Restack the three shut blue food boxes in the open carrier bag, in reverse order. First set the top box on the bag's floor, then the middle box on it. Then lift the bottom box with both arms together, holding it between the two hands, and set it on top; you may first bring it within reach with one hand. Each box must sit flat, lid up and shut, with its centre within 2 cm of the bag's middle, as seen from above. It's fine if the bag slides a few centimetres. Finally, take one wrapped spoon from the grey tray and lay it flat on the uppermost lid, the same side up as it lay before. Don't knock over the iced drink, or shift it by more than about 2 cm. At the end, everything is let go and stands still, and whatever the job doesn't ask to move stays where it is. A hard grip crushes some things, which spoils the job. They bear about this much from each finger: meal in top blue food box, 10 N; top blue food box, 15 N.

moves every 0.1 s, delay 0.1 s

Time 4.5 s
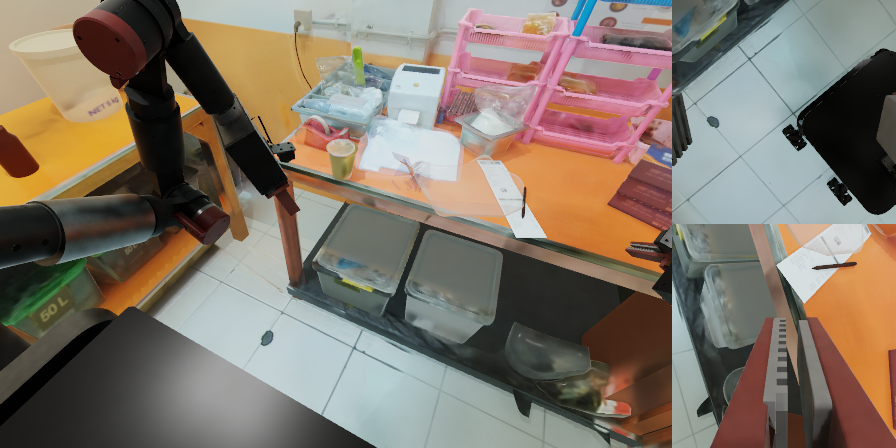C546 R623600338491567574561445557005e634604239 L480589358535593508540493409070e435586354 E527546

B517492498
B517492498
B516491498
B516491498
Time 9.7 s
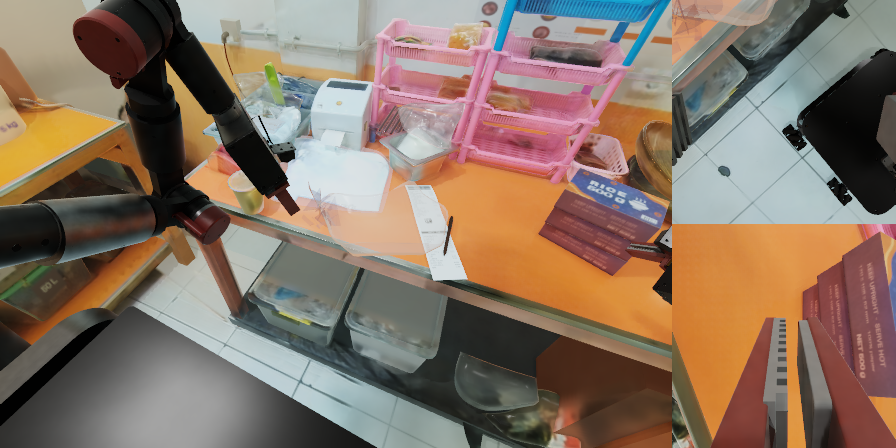C546 R624601338491567574561445557004e635606238 L481591357535593509540493409070e436588353 E527546

B516491498
B516491498
B516492498
B517492498
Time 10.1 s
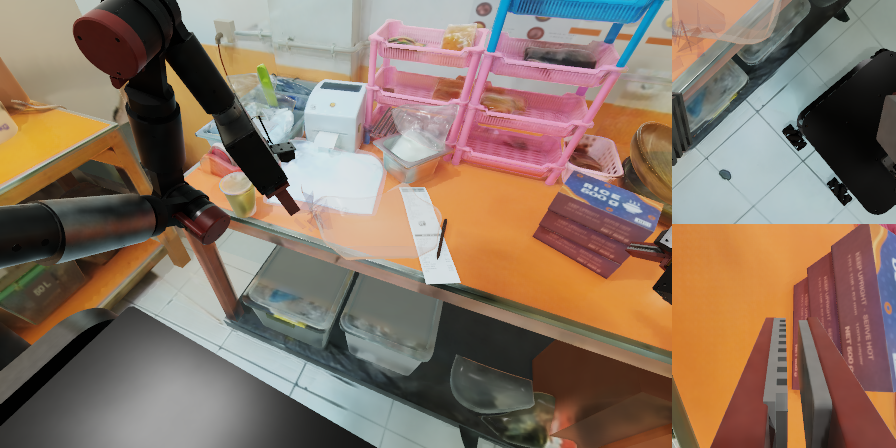C545 R623600336492567574561445557004e633604237 L480590357535593508540493408070e435586353 E527546

B517491498
B517491498
B517491498
B516491498
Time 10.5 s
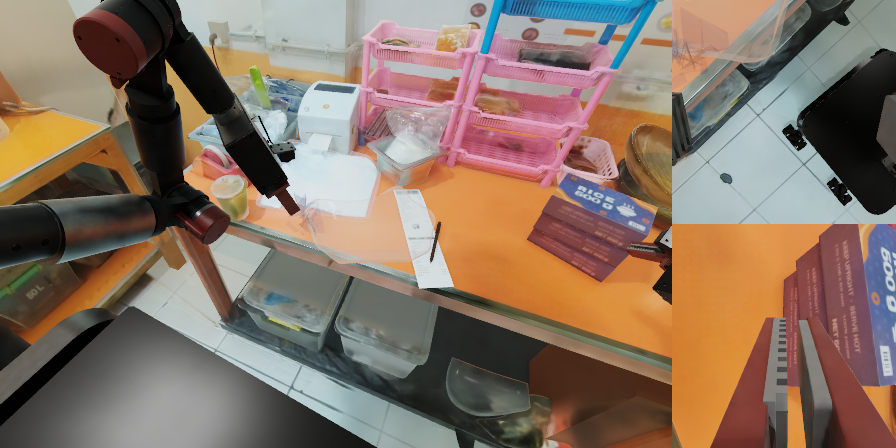C544 R625598338492567574561445557004e635602239 L482588359535593508540493408070e437584355 E527546

B516491498
B516491498
B516491498
B517491498
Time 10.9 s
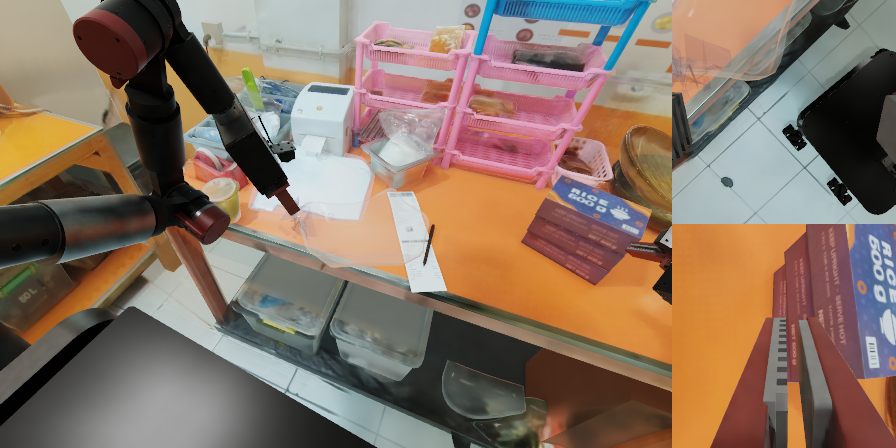C545 R622603335492567574561445557004e633607236 L480593356535593508540493408070e434589352 E527546

B517491498
B517491498
B517491498
B516491498
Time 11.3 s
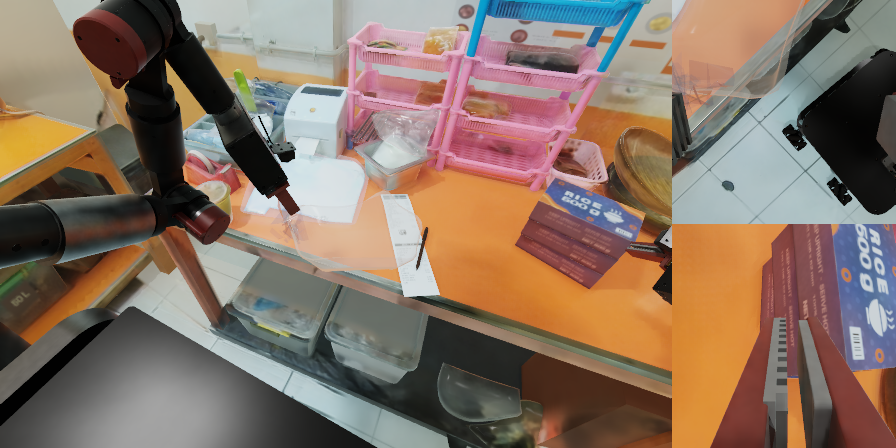C546 R623602337492567574561445557004e633607237 L480592358535593508540493408070e435589354 E527546

B516492498
B516492498
B516492498
B517491498
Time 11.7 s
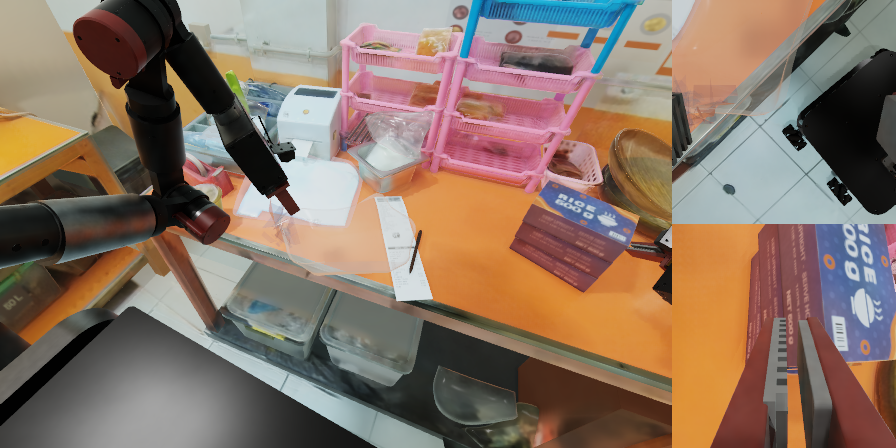C546 R623601336491567574561445557004e634606236 L480591355535593509541493409070e435588350 E527546

B517491498
B517491498
B517491498
B516491498
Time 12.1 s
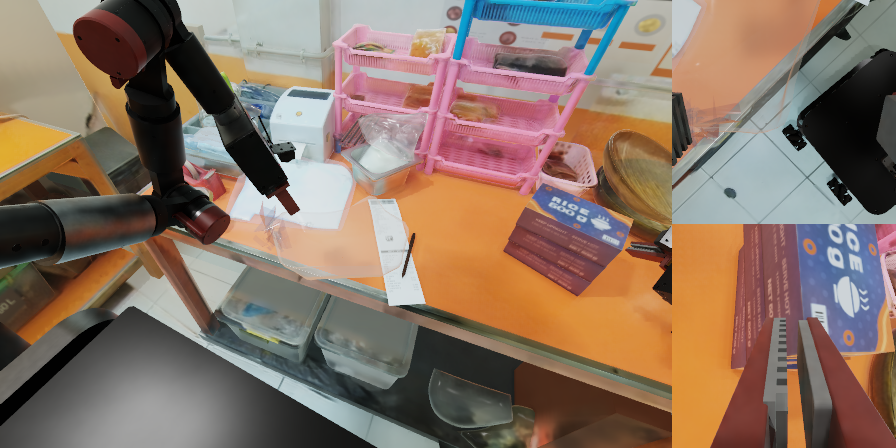C547 R625604333491567574561445557004e636609234 L482594352535593509541493409070e437591348 E527546

B516491498
B516491498
B516491498
B517491498
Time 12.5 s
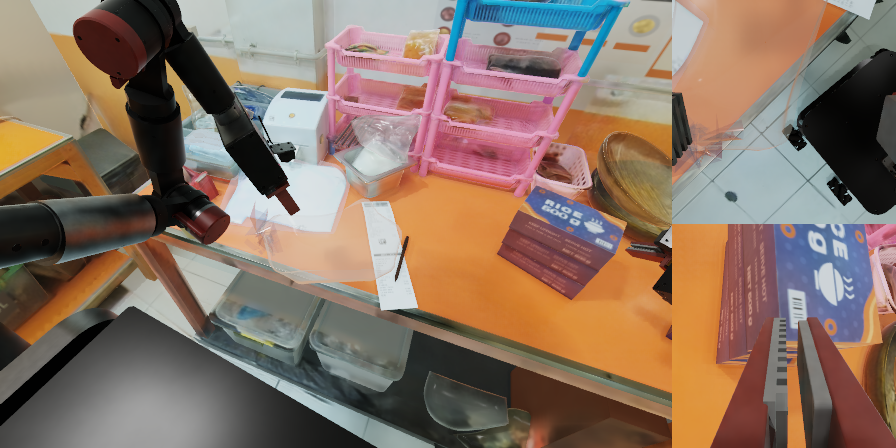C545 R624603334492567574562445556004e634608235 L482593356535593508539493408070e437590352 E527546

B517491498
B517491498
B517491498
B516491498
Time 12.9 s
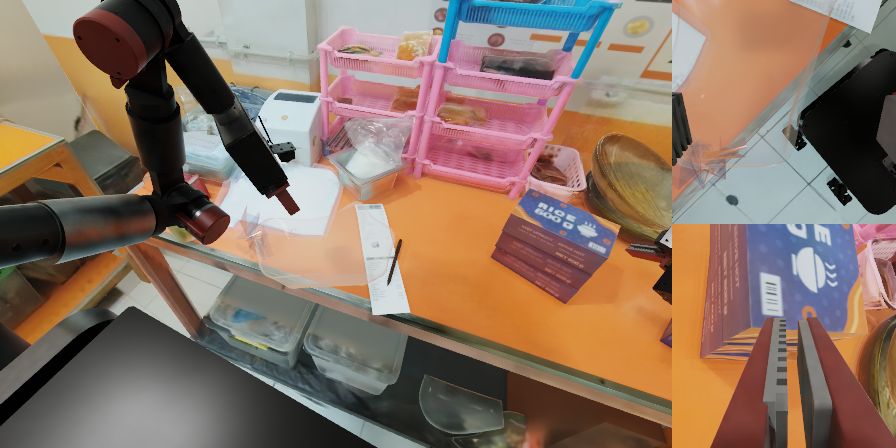C546 R625604335492567574561445557004e636609236 L483594356535593508540493408070e438591352 E527546

B516491498
B516491498
B516492498
B517492498
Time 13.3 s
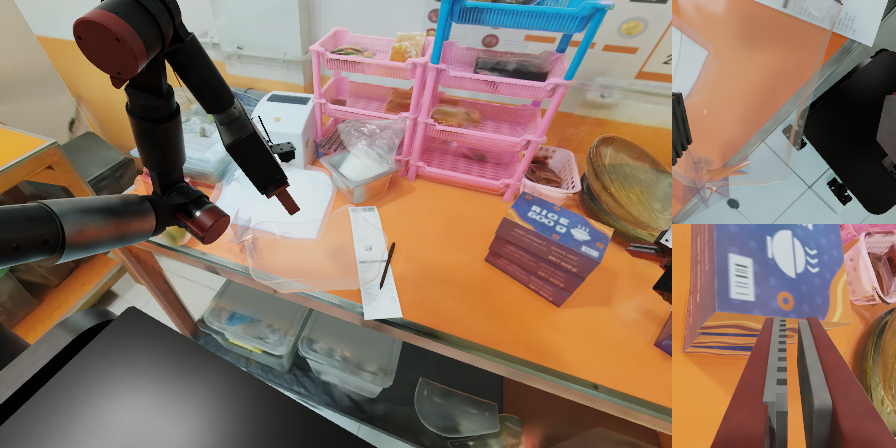C546 R624600334491567574561445557004e635605235 L481590353535593509540493409070e436587349 E527546

B517492498
B517491498
B517491499
B516491498
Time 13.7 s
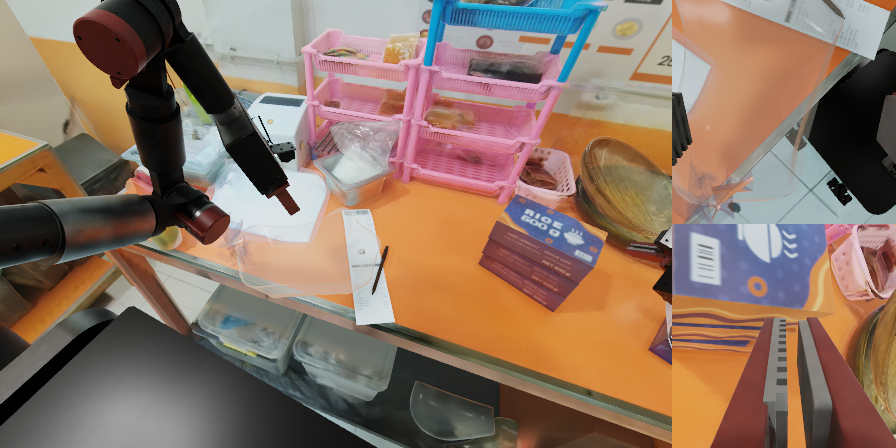C546 R625603335492567574562445556004e634608235 L482593357535593508539493408070e437590354 E527546

B516491498
B516491498
B517491498
B517491498
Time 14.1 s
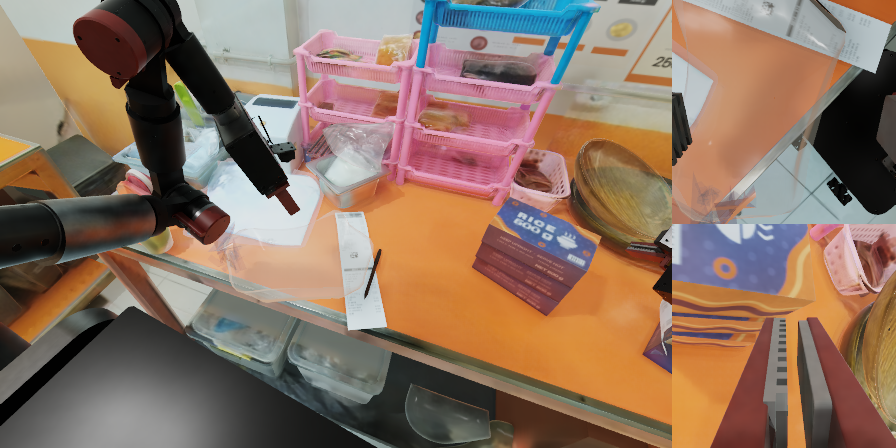C546 R623602334492567574561445557004e634607235 L481592355535593508540493408070e436589351 E527546

B517491498
B517491498
B516491498
B516491498
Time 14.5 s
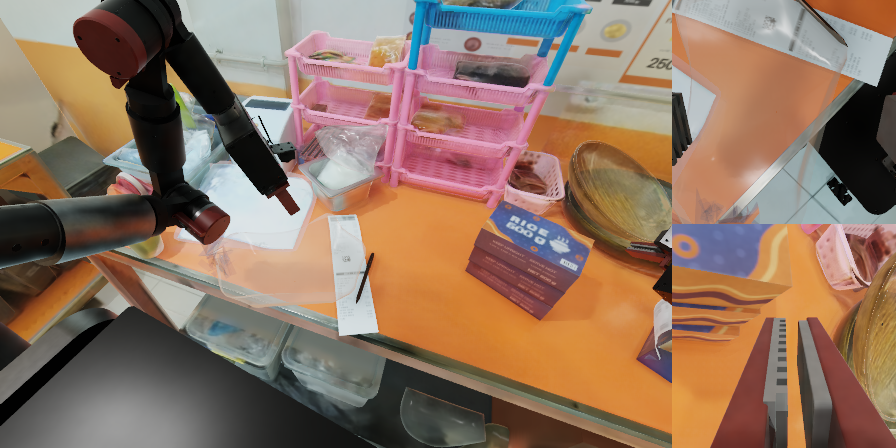C545 R624602335492567574562445556004e634607236 L482592357535593508539493408070e437589353 E527546

B516491498
B512494499
B508496499
hold
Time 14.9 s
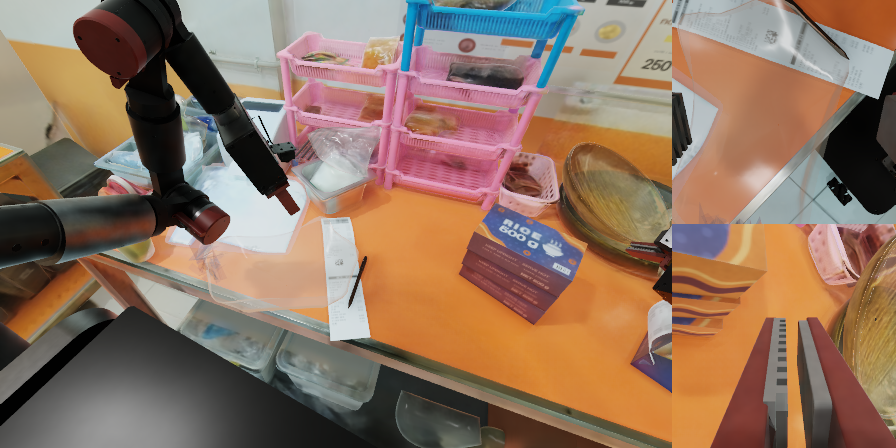C546 R621601340492567574561445557004e631607240 L478591360535593508540493409070e433588356 E527546

hold
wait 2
R499511501
R499521501
R499531501
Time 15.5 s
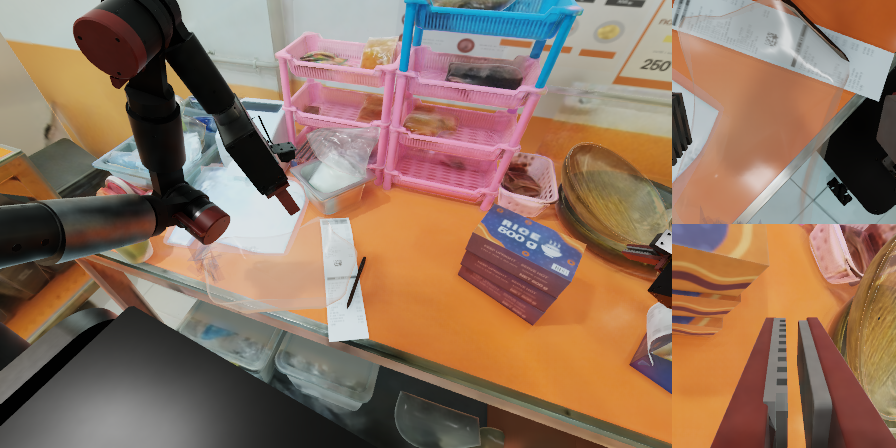C546 R621605337490567573560446558004e633608235 L479590355535593509541493409070e434587351 E527546

R499537502499500500500
R498539502
R498539502499500499500
R498539502
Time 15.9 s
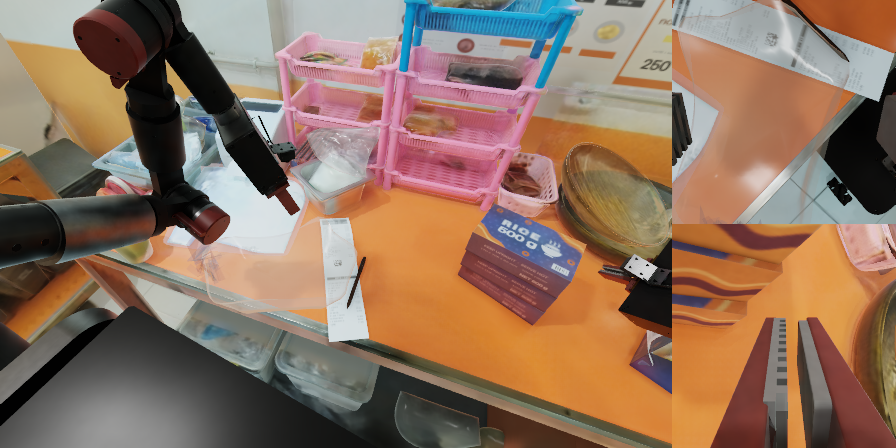C546 R621621338491568573560445559004e629615229 L479590355535593509541493409070e434587351 E527546

R498539502
R498539502499500500500
R498539502
R499532502
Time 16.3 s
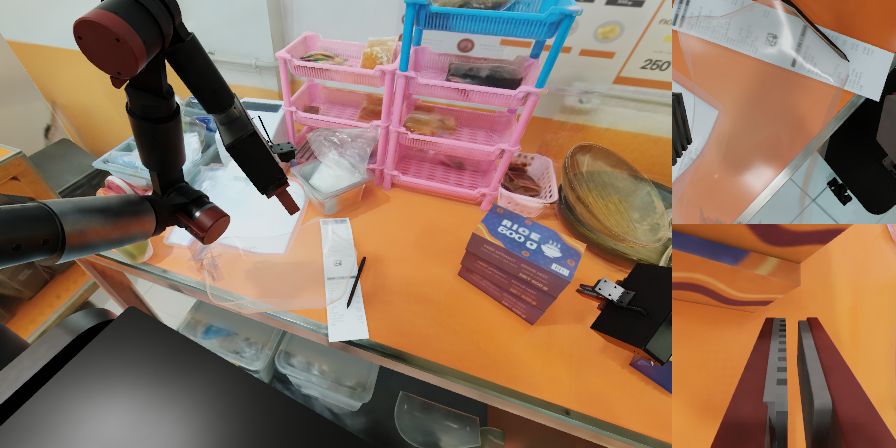C546 R620640339491569572559446559004e626620223 L479590355535593509541493409070e434587351 E527546

R499526501499500500500
R499514501
R499503500
hold
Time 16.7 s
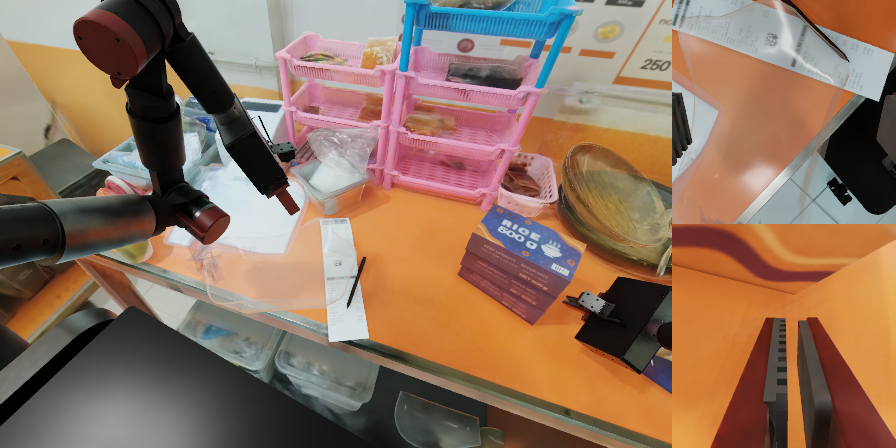C546 R620645340491570571559446560004e624622222 L479590355535593509541493409070e434587351 E527546

hold
R497500504
R493500508
R490500510 Le481493507
R490500511 Le474490509
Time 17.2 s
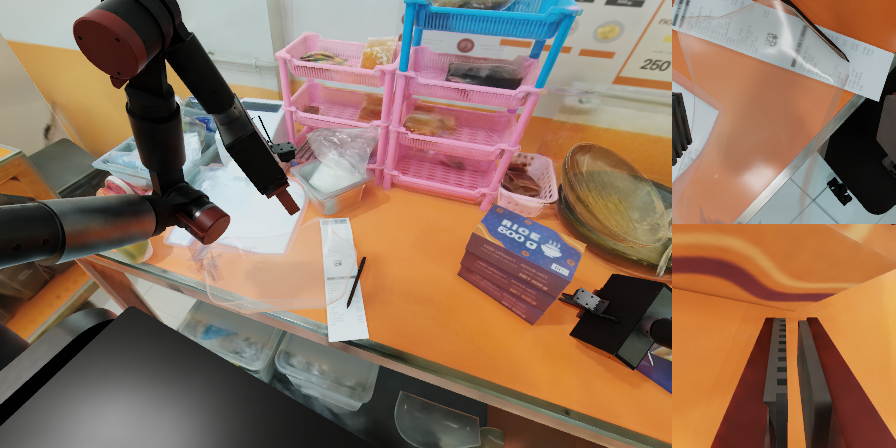C546 R617645343491570571559446560004e622621225 L479591355535593508541493409070e432586351 E527546

R490499514500496500500
R490499517500493500500
R488499519500492501500 Le479490507
R486499521500492501500 Le475489508
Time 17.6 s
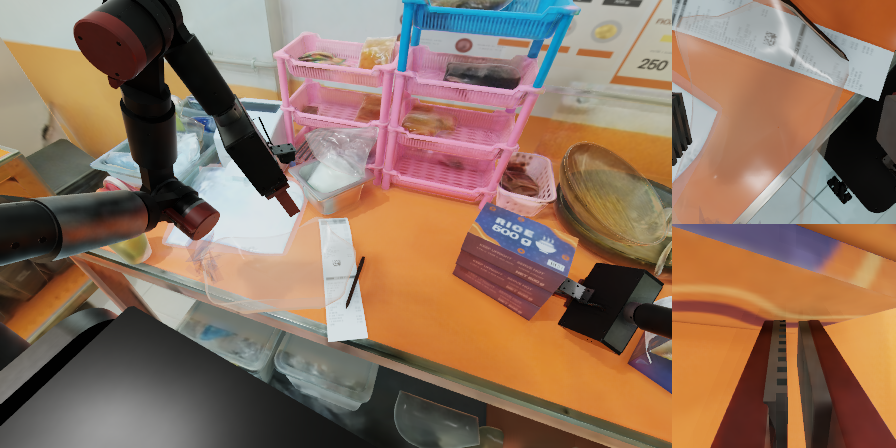C546 R613646350484570570553446566004e621619232 L480590355535593508540493409070e428585353 E527546

R485499521500492500500
R484498520500492500500
R485498517500493501500 L512503502500504498495
R487499515500493500500 L523505505501508495495e493503500
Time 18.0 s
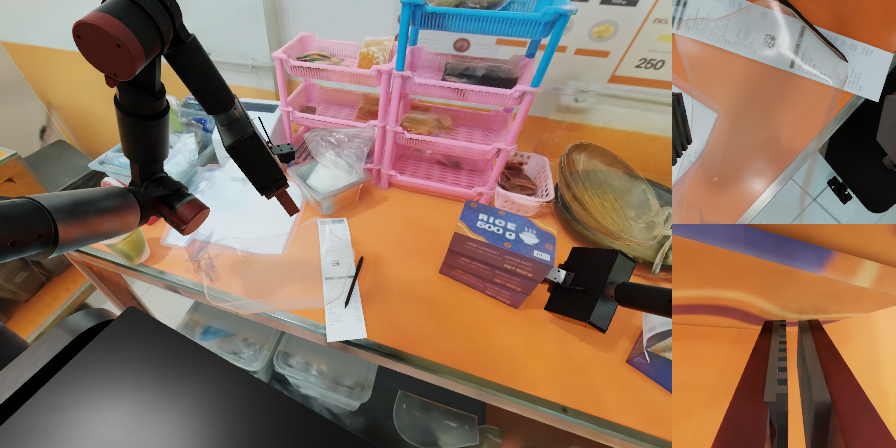C546 R604650355478570568548447570004e614620236 L478595357536593507536493407068e422589356 E527546

R493499508500496500500 L535507508502511492489e497509497
R497498502 L544509509502514490491
R505493497 L546510510501514489488
R511488494 L547511510501515489490
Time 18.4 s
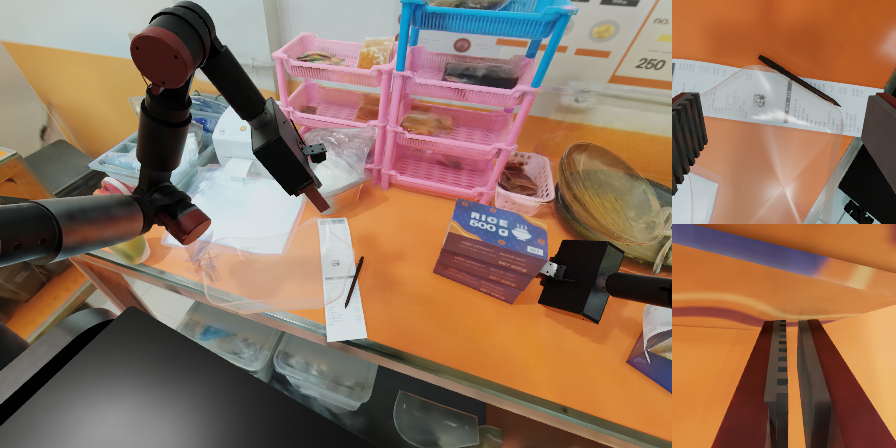C546 R603649356476570567544447572004e614617239 L499599361552585500512493401052e425594353 E527546

R509475495 L546511510502515489487
R507464496 L546510511502514489490
R504457498 L546509511502514489487
R502454499 L547509510502515489490
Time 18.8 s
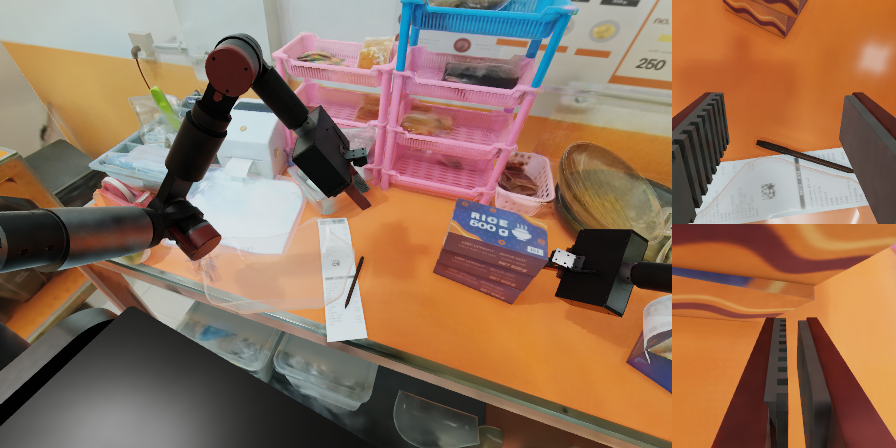C546 R605633354475570567545447572004e617612242 L519603365564576488487496401035e431597350 E527546

R501453500e500484516 L547509511502515489488
R501453500e498483517 L546508511502514489490
R495457492502496503500 L546508512502514489487
R490460485503491506500 L546508512502514489490
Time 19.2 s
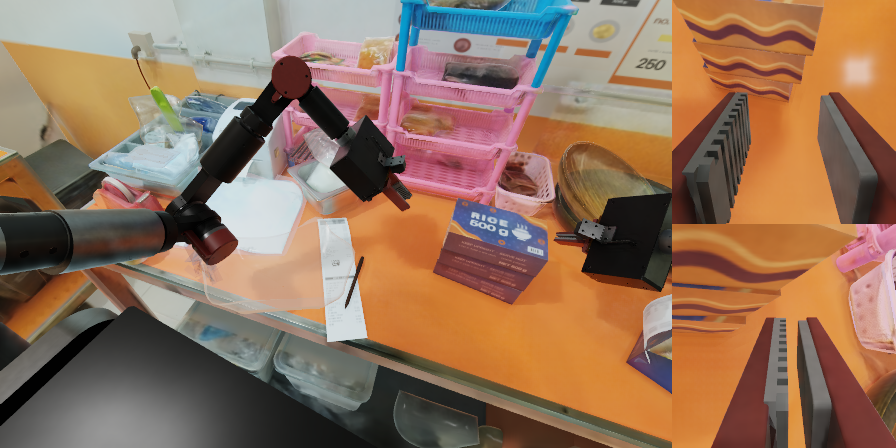C546 R604615353473568568544447572004e619607246 L537609368569568475465502406020e439595349 E527546

R487477482503490508500 L536505511501510491491
R486491481503489508500 L527502510501507494494
R493499489501494504500 L513500509501503497500
R499501498e495503501 L502498507
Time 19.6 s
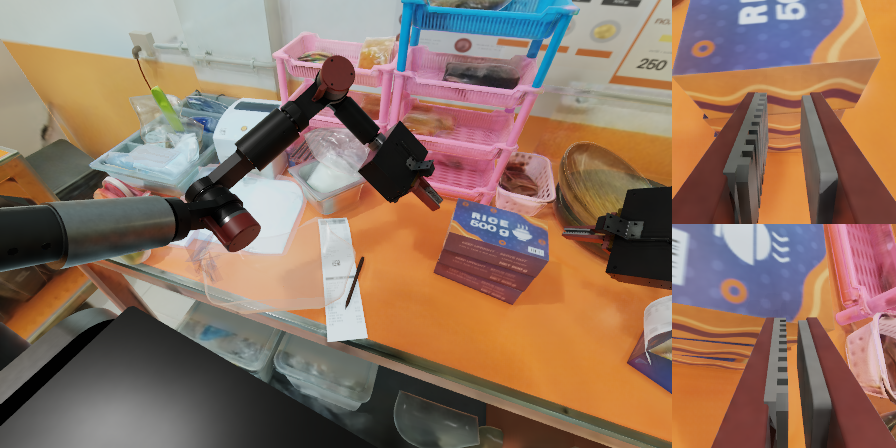C546 R602604348455563563536448577004e625602248 L552606369572561467454506411012e450583347 E527546

Re495502502 L499500507
L499499507
L498499508
L499500505
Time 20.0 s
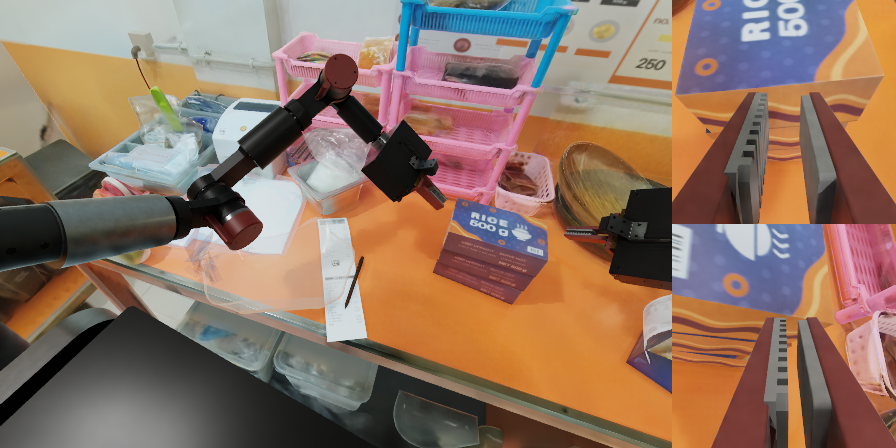C546 R601608346458563566539448575004e619607245 L550610369572561466453507412012e448587348 E527546

L500500502
hold
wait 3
R499508501500499501500 L502508498500499500500
R498516503500498501500 L504516496500497500500
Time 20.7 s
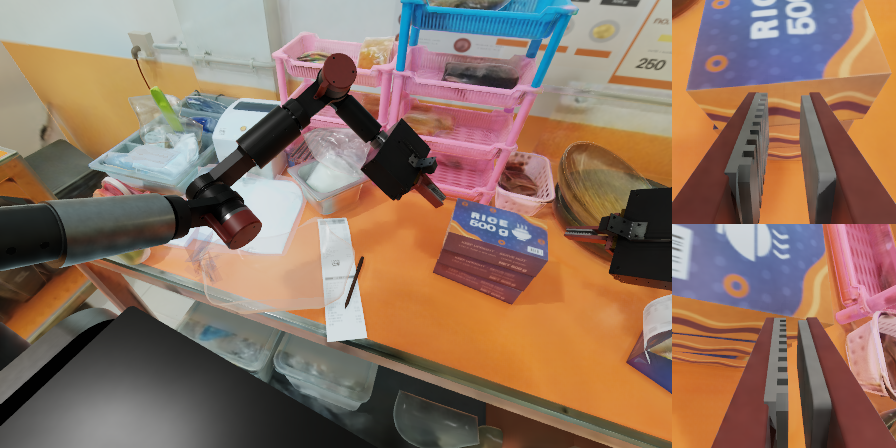C546 R600610346457563565539448576004e619607245 L551610370573560467454508412012e448588348 E527546

R498521504500497500500 L506521495500497500500
R497523504500497500500 L507525494500497500500
R496517504 L508517494
R494510504500499500500 L508511495
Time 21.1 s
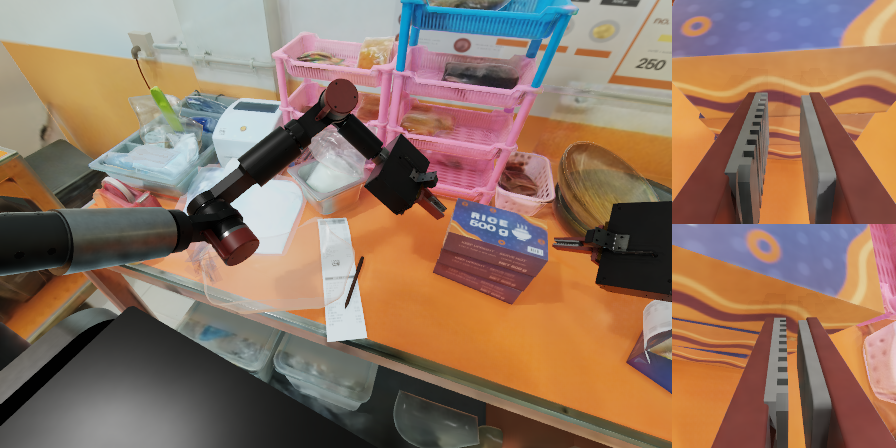C546 R599618348455563563537449577004e617610244 L552620368574560470458507409012e447594346 E527546

R493504503 L507506495
R494501503e491502505 L506501497
R497500502e492501504 L503500499
hold
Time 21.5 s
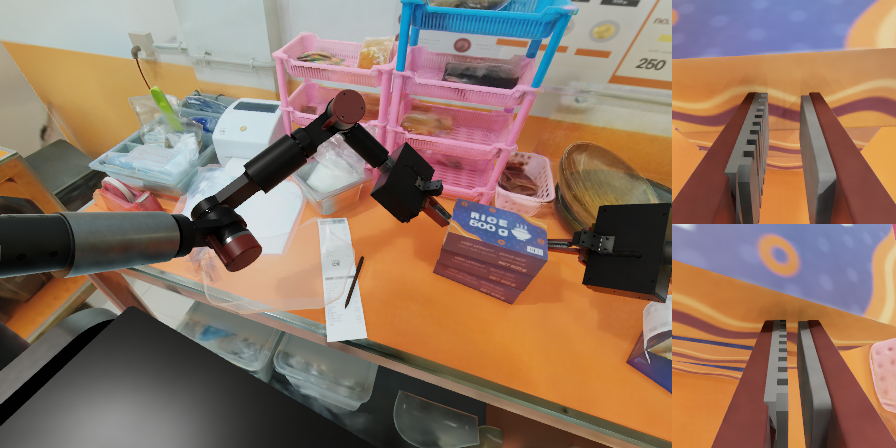C546 R597619350455563563536448577004e615611245 L555621367574560470458507409012e448595344 E527546

hold
hold
R499500500 L501500500500499500500
L501500499
hold
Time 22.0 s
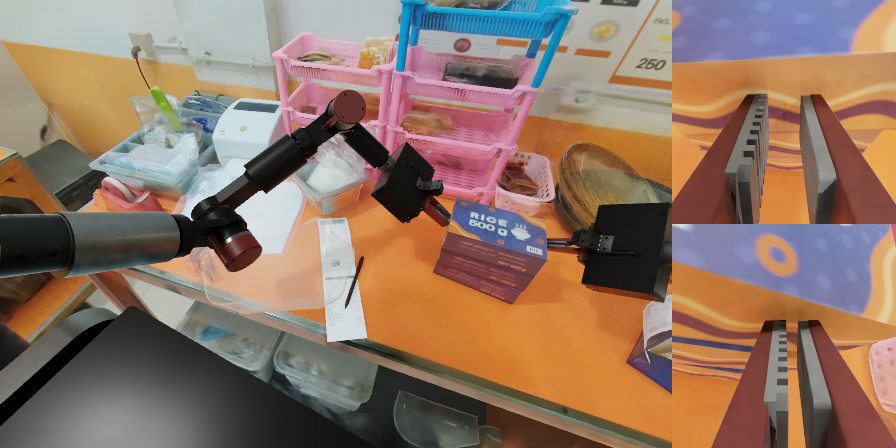C546 R597619350455563563536448577004e615611245 L555620367574560471459508409012e448595344 E527546

hold
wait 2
R499500501 L501500500
R498500501 L502499499
hold
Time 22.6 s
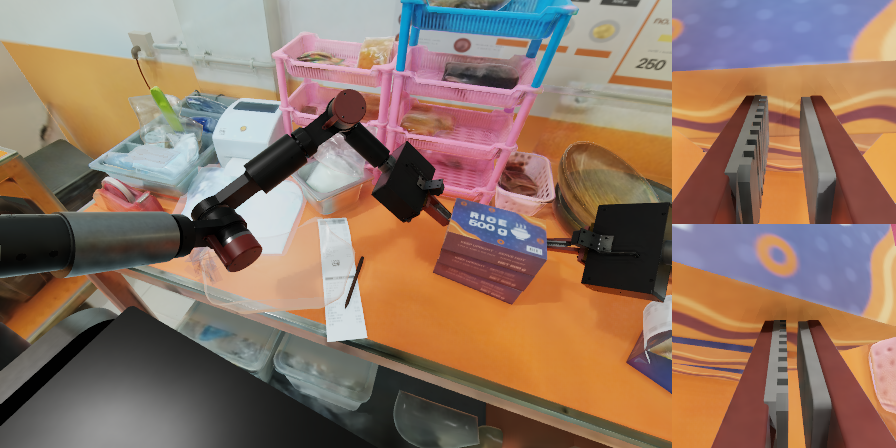C546 R597619350455563563536448577004e614610246 L555620367574561472459508409012e448595344 E527546

hold
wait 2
R499493500 L500493500
R498486500 L501486500
R481488501500498499500 L482488497500498500500
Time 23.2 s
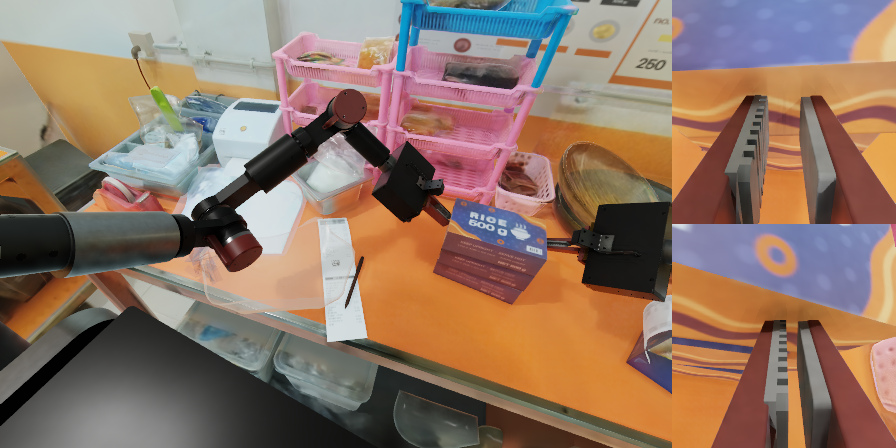C546 R596618349454563562536449578004e613610247 L555619367574561471459507409012e446597344 E527546

R465491501500496498500 L463491494500495499500
R456495500499496498500 L454499492500495499500
R453499499499496498500 L451502492500495500500
R452499500500495498500 L451502492500494500500
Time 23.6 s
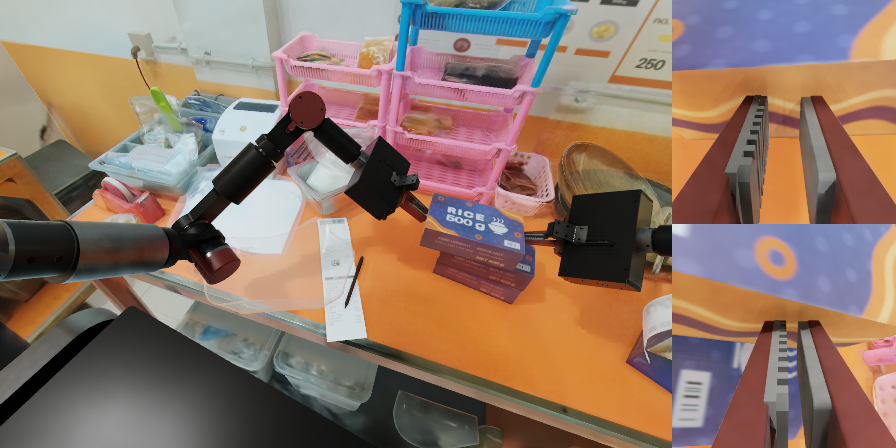C546 R579615350453565559530449580004e607610251 L537616364576561478466508406012e433606343 E527546

R453499500500495497500e471501511 L451501492499494500500
R453500500499496497500e469501511 L451503492499495500500
R451501500499496498500 L451504492500495500500
R451503500500495498500 L452505491500494500500
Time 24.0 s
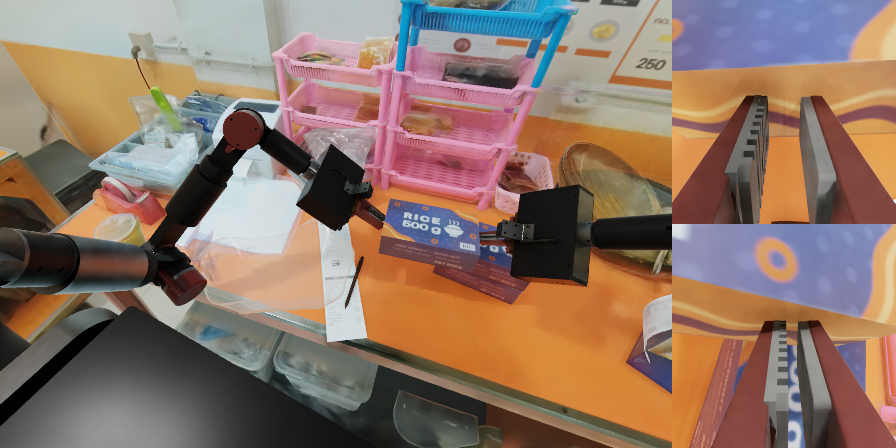C546 R559616350452568555523449583004e596610255 L515616361578560484474508404012e415616338 E527546

R452504500500495498500 L452507491500494499500
R452506500500496498500 L452509491500494499500
R452508500500495497500 L453511491499494500500
R453510500499495498500 L453513491499495500500
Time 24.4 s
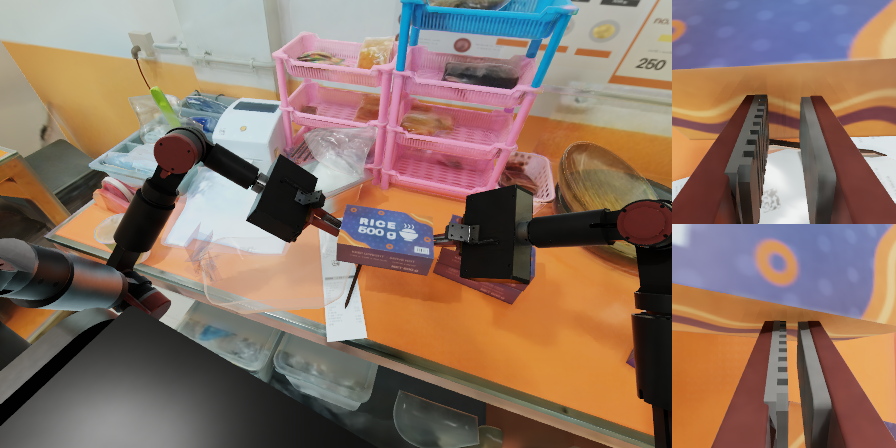C546 R539619351452570552516449584004e586610257 L494619358580559492484509402012e398623328 E527546

R453512499500496498500e466500502 L454514491499495500500
R452512499500496498500e464499500 L455514491499494500500
R451512499499495498500 L454514491499494500500
R452512500500495498500 L454515491499495500500
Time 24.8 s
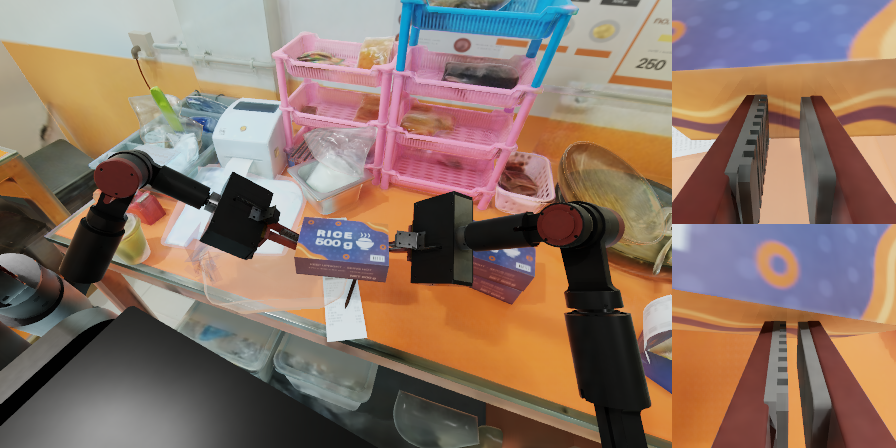C546 R518625351451573548509449586004e573608258 L473625355580559498492508401012e383627313 E527546

R452512500501496498500 L455515491499495499500
R453512499500496497500 L455514491499494499500
R453512499500495497500 L455514490499494500500
R461509500501496498500 L464511492499496500500
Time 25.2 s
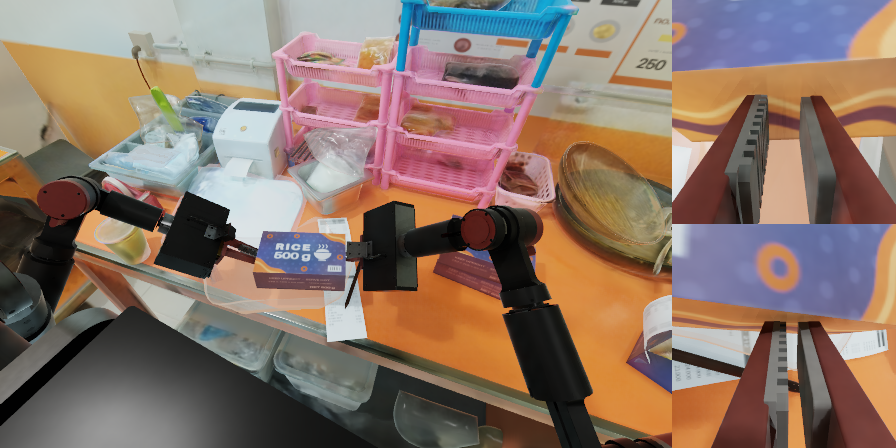C546 R496632352451575545500449586004e562605260 L451632351580559505500508400012e374628295 E527546

R470506499 L473509494499497499500
R484502500 L487504497
R495500500 L498501498
hold
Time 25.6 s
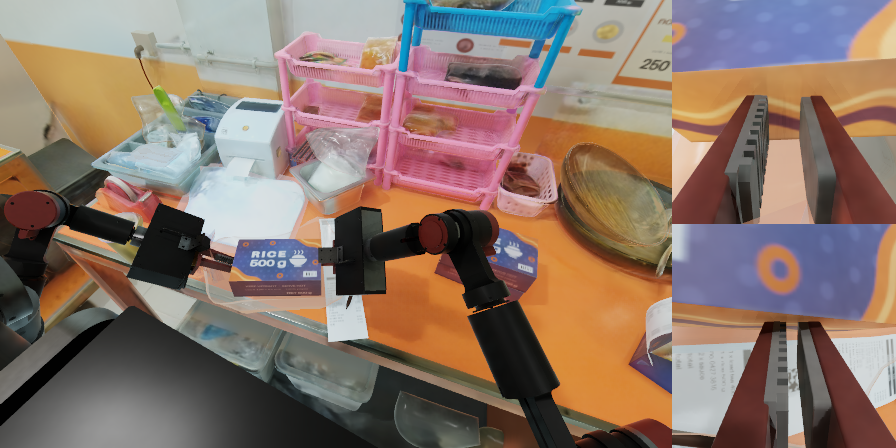C546 R493629351450575543496449586004e563598261 L448629348580559509505507400012e377624285 E527546

hold
hold
R499508499 L501508500
R499518499 L501517500
R499522500 L501521499
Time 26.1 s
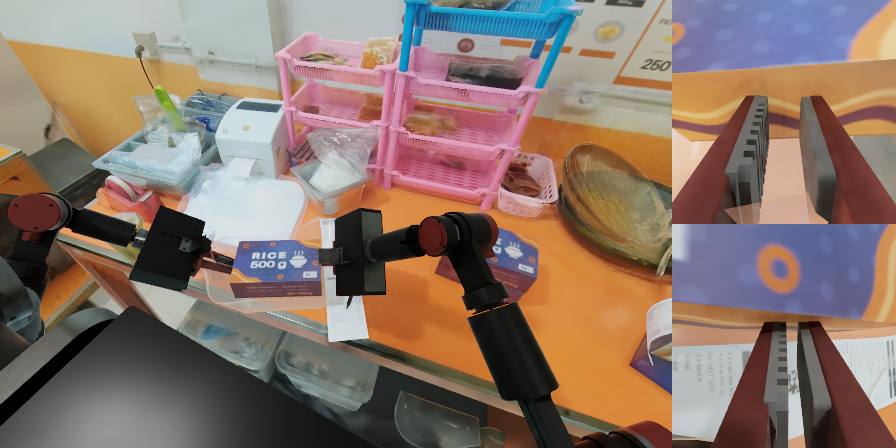C546 R494634351450575543497448585004e563600260 L448634348580559509505507400012e378625282 E527546

R499522500 L501522499
R499515499 L501516500
R500509499 L501509500
R500504500 L501503500
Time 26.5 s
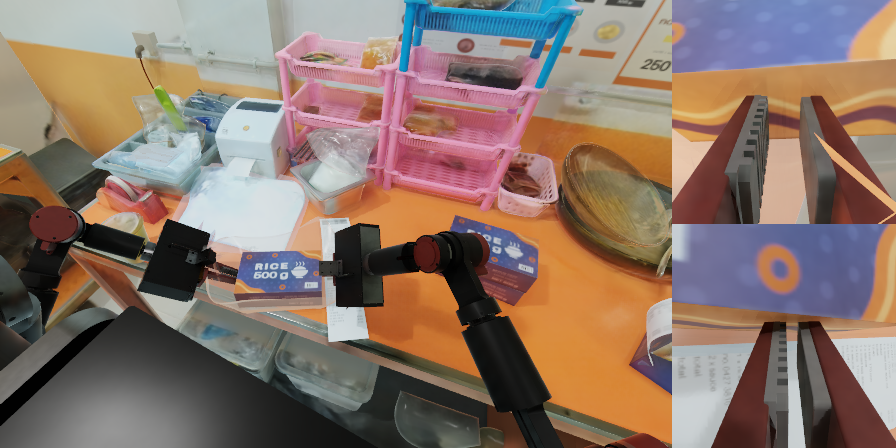C546 R494639351450575543497448586004e563602259 L448640348580559508505507400012e380626279 E527546

hold
hold
hold
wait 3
R505495500 L494495499
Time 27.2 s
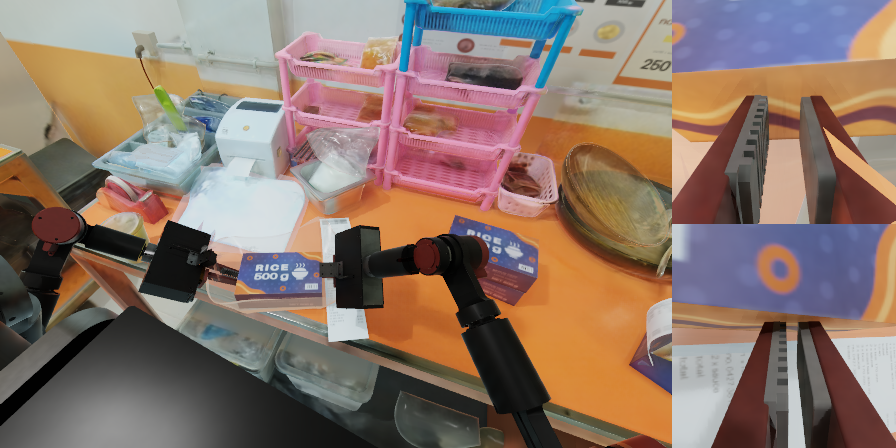C546 R494640351450575543497448586004e563602259 L448641348580559508505507400012e380626279 E527546

R512490500 L488491499
R521477501 L487477500
R527465501 L489464501501501500500
R538470501498502502500 L515470505502504500500
